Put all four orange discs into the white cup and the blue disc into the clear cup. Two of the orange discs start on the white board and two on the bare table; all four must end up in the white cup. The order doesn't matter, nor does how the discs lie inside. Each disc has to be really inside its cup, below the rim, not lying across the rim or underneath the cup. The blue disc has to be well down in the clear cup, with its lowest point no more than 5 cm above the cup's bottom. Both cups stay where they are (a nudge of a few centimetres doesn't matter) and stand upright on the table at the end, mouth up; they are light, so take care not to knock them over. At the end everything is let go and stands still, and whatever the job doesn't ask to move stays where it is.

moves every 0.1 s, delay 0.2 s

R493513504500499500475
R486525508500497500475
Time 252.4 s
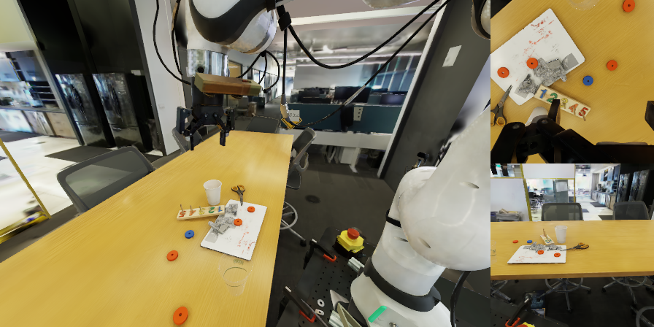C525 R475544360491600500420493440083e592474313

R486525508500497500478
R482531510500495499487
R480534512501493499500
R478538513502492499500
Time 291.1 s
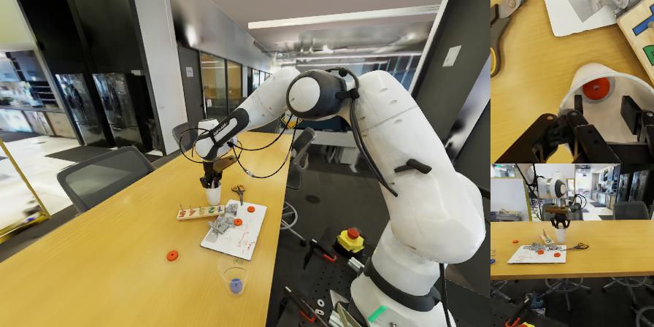C525 R460626432500600500448500415040e548510366

R501498499
R501498499
R501498499
R501498499
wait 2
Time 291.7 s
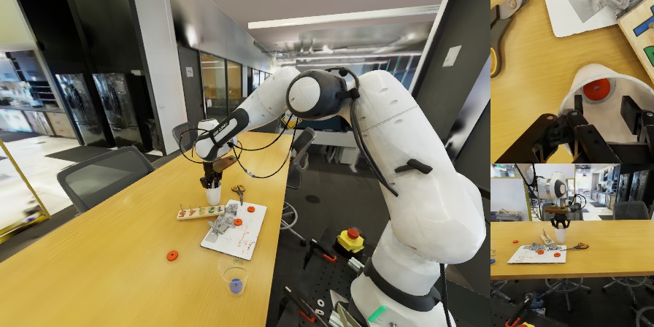C525 R460626432500600500448501415041e548509366

hold
R500490499
R500480499
R500460498
R500443496
R495446482
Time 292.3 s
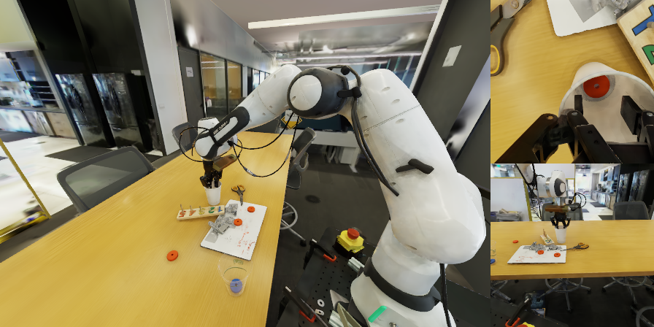C525 R461623432500600501448501415041e549508365

R489455469498499500500
R486469460
R485486452497497500517
R486496450497497500517
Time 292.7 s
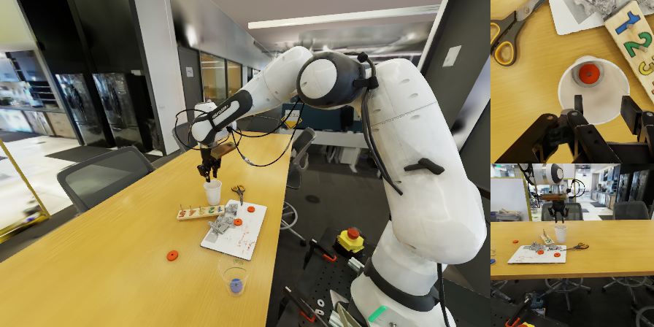C525 R459607429501600503448503414041e551502360

R487501449497496500515
R486501450498495501506
R485500451499495501500
R484499452499494502500
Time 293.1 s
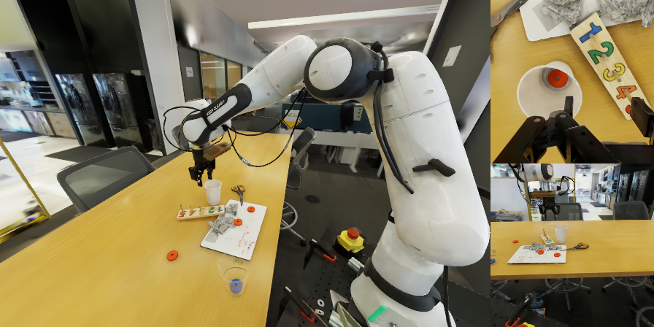C525 R455605414502600501452502412058e551498355

R484500453499494502500
R483501454500493502500
R483502454500493502500
R483504455500492502500
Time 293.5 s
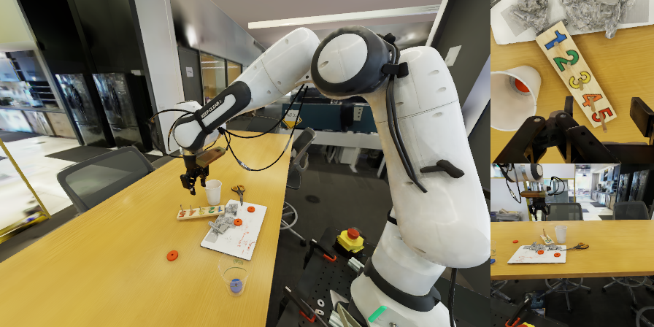C525 R451605399502600500457501410058e551495350

R483505455500492502500
R483506456500492501500
R483509457501492501500
R482511458501493501500
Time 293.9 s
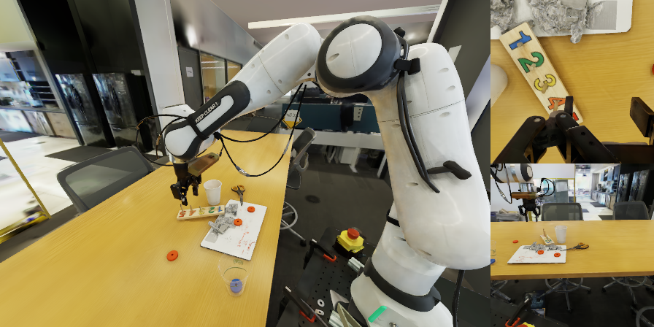C525 R447606385502600499464500407058e550494346

R482513459501493502500
R481518460501494502500
R481523462500494502500
R480527463500494502500
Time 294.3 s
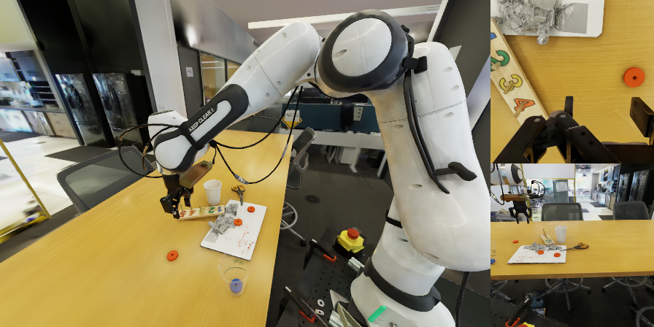C525 R443609371502600500471501404058e548494343

R481534468500496502500
R481538474500497502500
R483537479
R484533484
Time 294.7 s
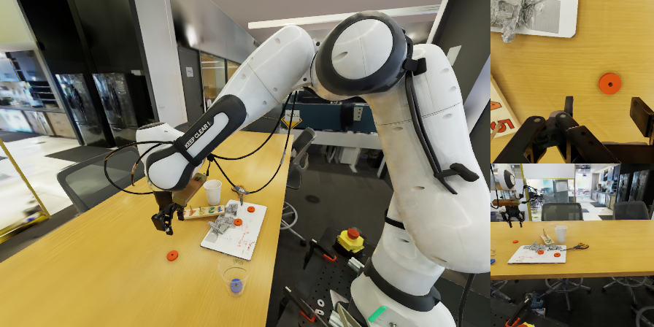C525 R441616359501600501476501403058e545495341

R486528491
R487524496
R488520499
R488518501
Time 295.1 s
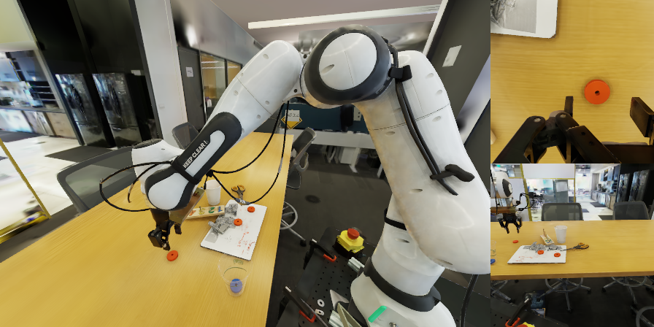C525 R439625354501600500477501403058e541499342

R488516501
R488515500
R488514500
R488514500
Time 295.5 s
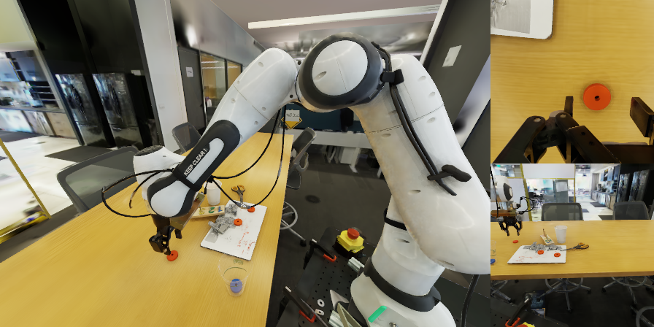C525 R439630353501600500477500403058e539501342

R488513501
R488510501
R488507502
R488505502
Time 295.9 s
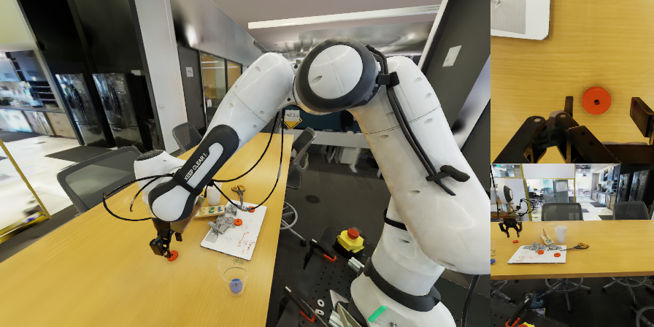C525 R439633353501600500477500403058e538502342

R488504502
R489504501
R492504501
R495503501
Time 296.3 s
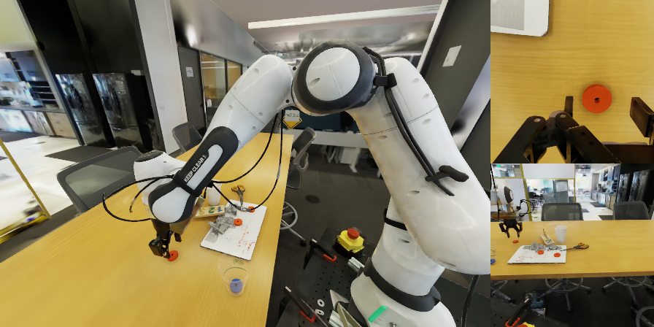C525 R438633353500600500477501403058e538503343

R497502501
R499500500
hold
R501498500
